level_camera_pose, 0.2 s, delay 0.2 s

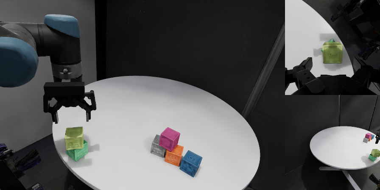R -188 353 454, 0 100 0, -97 0 -25, 85. Camera 515, 5 47 88, 99 -10 0
R453588364500600500403500475085

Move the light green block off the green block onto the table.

R453595364500600500403500475085
